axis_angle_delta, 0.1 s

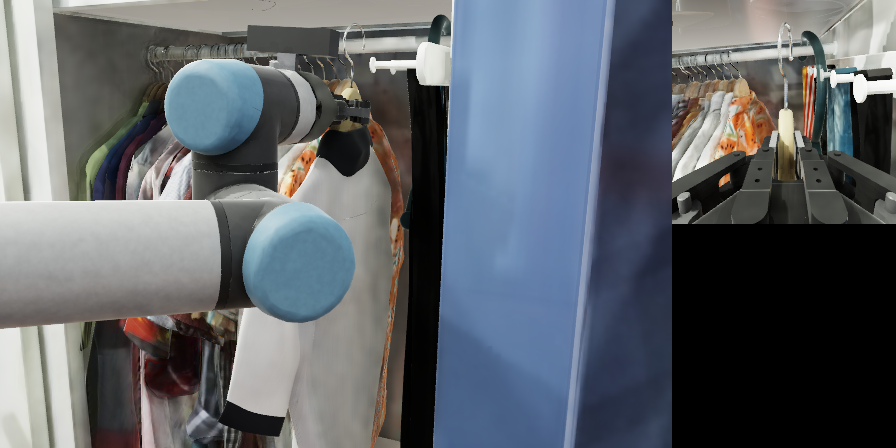R 577 -107 821, 100 3 -3, 3 -100 -8, 12. Camera -130 -414 838, 89 40 -21, 40 -91 0

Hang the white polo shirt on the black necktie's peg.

position: -0.2 -0.7 -0.1; rotation: 0.52 0.17 0.84 1.0; gripper: 0.0
